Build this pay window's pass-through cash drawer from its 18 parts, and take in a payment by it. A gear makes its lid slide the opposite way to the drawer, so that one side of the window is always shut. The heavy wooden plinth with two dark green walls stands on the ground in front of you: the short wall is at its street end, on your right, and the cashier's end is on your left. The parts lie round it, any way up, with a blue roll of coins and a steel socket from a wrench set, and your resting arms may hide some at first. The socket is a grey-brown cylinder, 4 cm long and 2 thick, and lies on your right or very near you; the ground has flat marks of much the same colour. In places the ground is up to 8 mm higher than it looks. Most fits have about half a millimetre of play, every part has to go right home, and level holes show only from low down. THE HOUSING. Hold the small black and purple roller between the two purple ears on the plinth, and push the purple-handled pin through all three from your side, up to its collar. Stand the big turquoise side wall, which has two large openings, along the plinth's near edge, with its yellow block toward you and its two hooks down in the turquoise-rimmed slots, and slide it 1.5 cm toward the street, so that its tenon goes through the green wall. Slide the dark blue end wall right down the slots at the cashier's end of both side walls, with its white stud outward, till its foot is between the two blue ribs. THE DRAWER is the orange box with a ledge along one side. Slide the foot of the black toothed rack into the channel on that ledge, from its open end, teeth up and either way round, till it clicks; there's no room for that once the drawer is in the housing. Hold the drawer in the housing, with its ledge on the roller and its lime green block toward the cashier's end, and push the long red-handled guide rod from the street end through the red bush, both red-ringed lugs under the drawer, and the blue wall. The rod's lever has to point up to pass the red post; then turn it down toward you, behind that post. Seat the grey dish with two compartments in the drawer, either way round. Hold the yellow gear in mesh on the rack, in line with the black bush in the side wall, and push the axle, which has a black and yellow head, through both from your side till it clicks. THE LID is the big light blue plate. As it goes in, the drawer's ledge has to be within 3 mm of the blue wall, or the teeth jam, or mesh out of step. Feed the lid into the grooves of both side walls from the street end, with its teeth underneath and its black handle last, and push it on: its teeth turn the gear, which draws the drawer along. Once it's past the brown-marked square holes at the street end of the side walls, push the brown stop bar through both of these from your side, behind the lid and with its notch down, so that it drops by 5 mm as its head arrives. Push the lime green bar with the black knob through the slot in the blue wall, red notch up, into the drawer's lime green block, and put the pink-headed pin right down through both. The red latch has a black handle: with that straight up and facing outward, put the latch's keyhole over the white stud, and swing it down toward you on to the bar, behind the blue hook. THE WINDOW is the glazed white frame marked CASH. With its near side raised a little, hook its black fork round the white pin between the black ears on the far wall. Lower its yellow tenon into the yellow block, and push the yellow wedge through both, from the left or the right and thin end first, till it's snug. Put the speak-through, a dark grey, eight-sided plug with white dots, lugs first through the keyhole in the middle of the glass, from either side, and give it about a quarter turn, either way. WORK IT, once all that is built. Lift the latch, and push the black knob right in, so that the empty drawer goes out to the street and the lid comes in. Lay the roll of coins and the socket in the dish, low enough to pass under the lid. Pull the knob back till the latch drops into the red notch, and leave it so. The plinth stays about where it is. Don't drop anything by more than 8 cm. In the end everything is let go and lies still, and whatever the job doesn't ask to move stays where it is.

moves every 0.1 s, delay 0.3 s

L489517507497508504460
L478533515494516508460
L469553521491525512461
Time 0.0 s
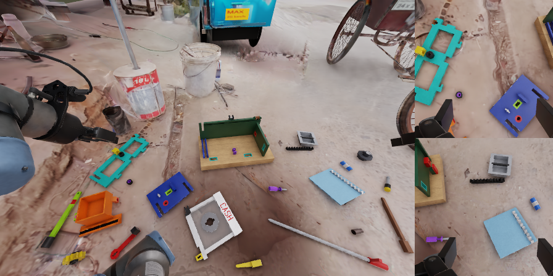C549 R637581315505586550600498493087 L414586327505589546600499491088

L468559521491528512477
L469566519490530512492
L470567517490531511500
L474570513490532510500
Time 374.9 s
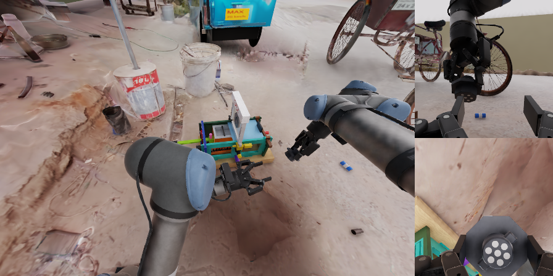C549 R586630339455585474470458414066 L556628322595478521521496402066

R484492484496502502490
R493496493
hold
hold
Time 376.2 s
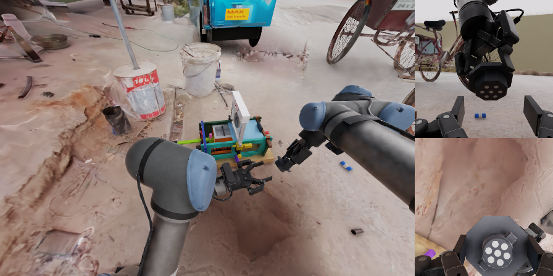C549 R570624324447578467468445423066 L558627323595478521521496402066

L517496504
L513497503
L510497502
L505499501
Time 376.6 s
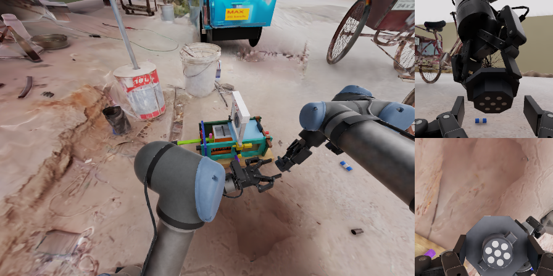C549 R570624324447578467468445423066 L566626325595477522521496402066

L503499501
L501500500500500500460
L500500500500500500460
L500500500500500500460
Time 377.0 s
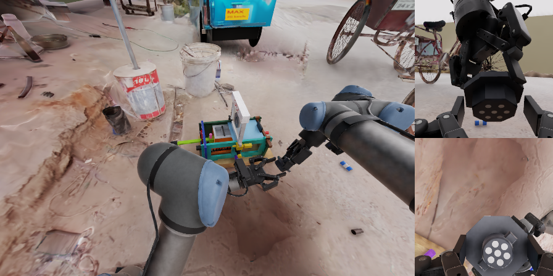C549 R570624324447578467468445423066 L569625325595477522521496402066

L500500500500500500460
L500500500500500500460
L500500500500500500460
R500499501500500500514 L500500500500500500460
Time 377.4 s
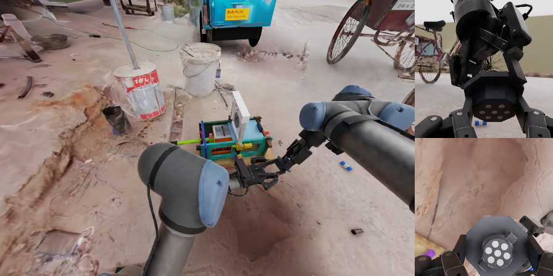C549 R570624324447578467468445423066 L570625326595477522521496402047

R500499501500500500512
R500499501500500500512
R500500500500500500508
hold
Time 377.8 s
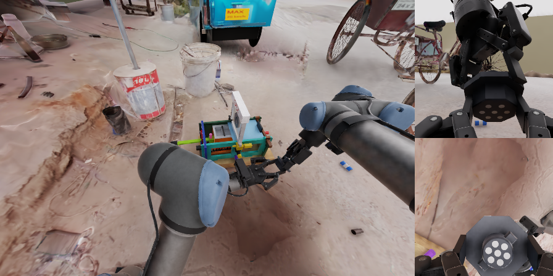C549 R570624324447578467468445423068 L570625326595477522521496402047

hold
R511485506 L486487511507497501490
R521469513 L473473522513495501490
R527462517 L457458532521492502490
R524467514 L452454532523492503490
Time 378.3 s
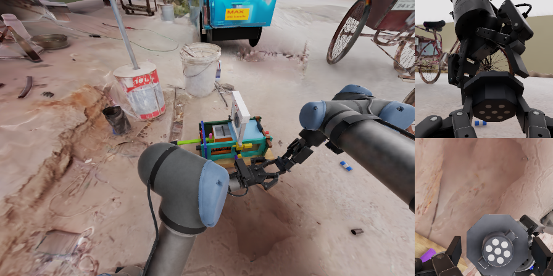C549 R570623325447578467468445423077 L569625326595477522521496402047

R514482508 L445453531525490504490
R506493503 L444454528525490505490
L441455524526489506490
L440455521527489508490
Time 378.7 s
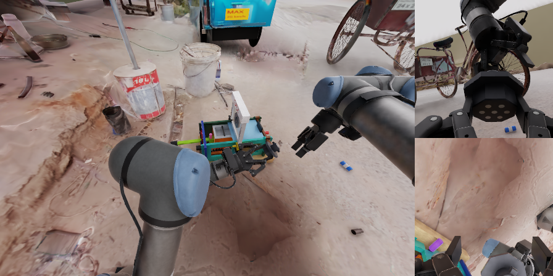C549 R578611330447578467468446423077 L554611336594475525530521407047

L437457516528488510490
L436459513529487511490
L434461508530486513490
L433463504531485515490
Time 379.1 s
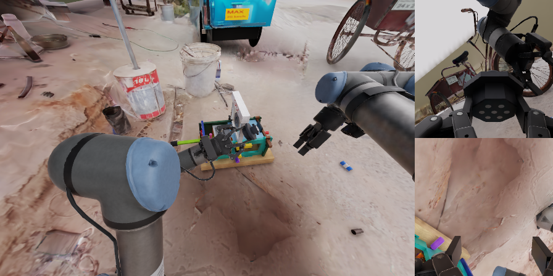C549 R579610330447578467468446423077 L532595345592474529539553424047

L438469504532485517490
L443474506531484518490
L476496529523486513490
L505515550515487507490
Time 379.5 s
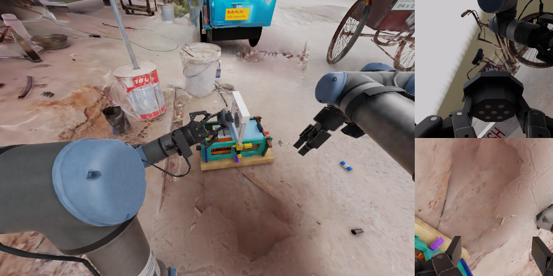C549 R579610330447578467468446423077 L508581348591478536537583458047

L528537561509489505490
L528543556507489507490
L530552547505491510490
L531556543504492512490
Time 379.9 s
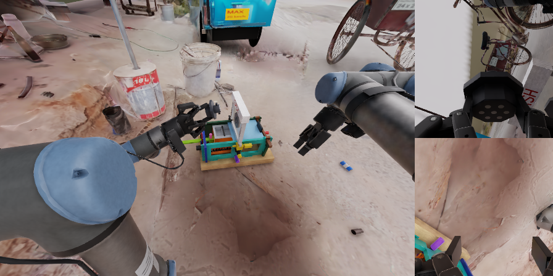C549 R579610330447578467468446423077 L501581360586480547528595488047

L531559535503493514490
L530561531503494515490
L524551522502496513490
L519541515502497510490
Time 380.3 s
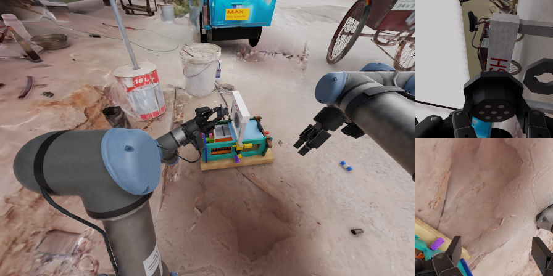C549 R579610330447578467468446423077 L512600378582488556516599497047

L510520507501499505490
L505508503
hold
hold
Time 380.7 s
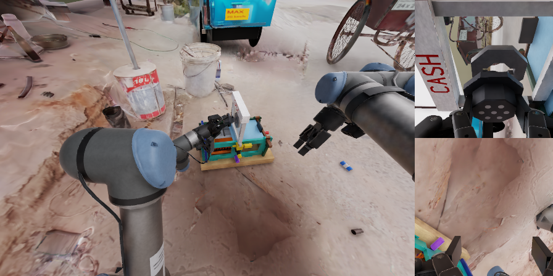C549 R579610330447578467468446423077 L520619386580500560500600500047

hold
L503499501500501500490
L506499502500502500490
L506500501
L503501500
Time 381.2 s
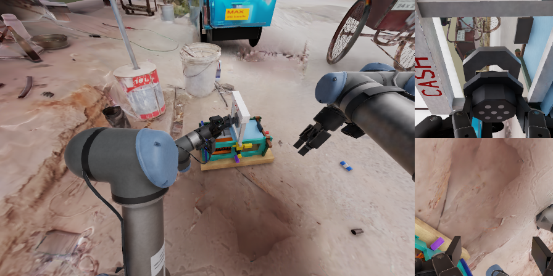C549 R579610330447578467468446423077 L521619386580500559500600500047

hold
hold
L502501500
L504501500
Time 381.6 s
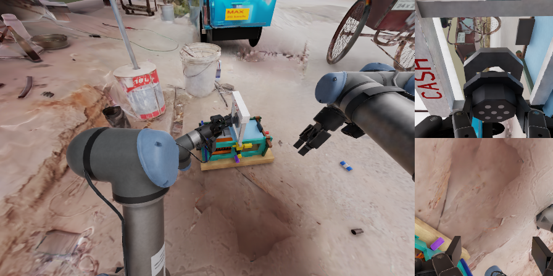C549 R579610330447578467468446423077 L522619387581500558500600500047

L505500500
L505500500
L505500500
L505500500
L505500500
L504500500
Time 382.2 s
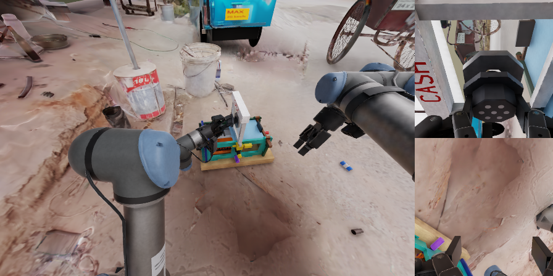C549 R579610330447578467468446423077 L523619387581500558500600500047

L505500500
L505500500
L505500500
L504500500
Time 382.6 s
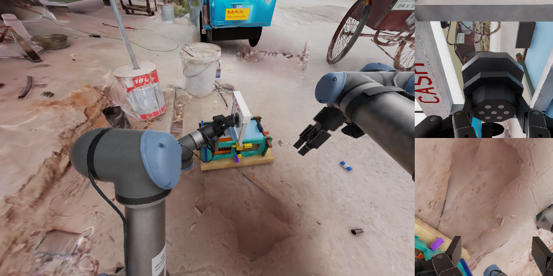C549 R579610330447578467468446423077 L525619387581500558500600500047

L505500500
L505500500
L505500500
L504500500
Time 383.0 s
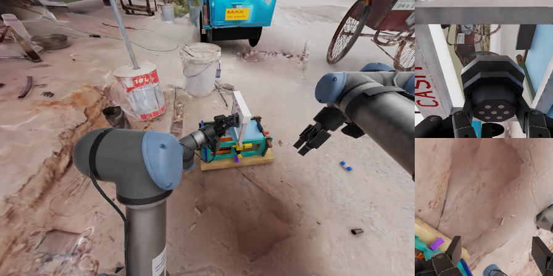C549 R579610330447578467468446423077 L526619387581500558500600500047

L505500500
L505500500
L504500500
hold
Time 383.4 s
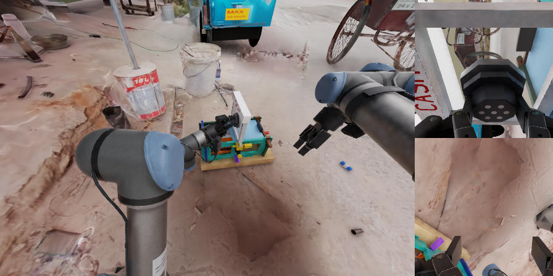C549 R579610330447578467468445423077 L528619387581500558500600500047

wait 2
L500500500493501500490
L499500499485501499490
L499500499479500498490
L499500499480500497490
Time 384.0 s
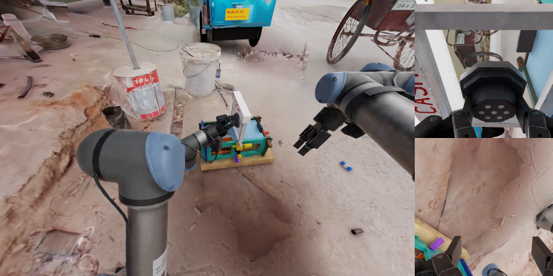C549 R579610330447578467468445423077 L529619387581500558500600499047

L500500499480500497490
L500500499480500498490
L500500499480500498490
L500500499480500498490
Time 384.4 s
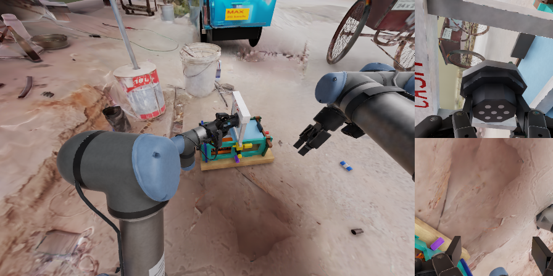C549 R579610330447578467468445423077 L528620387582512556503597476047

L500500499487500498490
L500499499494500499490
hold
hold
